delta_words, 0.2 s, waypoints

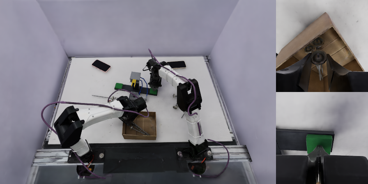R 109 884 585, 2 97 26, 99 2 -15, 0. L -49 844 339, -15 94 30, 62 -15 77, 30. Camera 926, 0 85 53, 100 0 0

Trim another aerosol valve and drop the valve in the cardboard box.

R down 11 tipnear 1 L right 6 up 2 away 7 tipaway 2 ccw 1 tipright 3 close 30
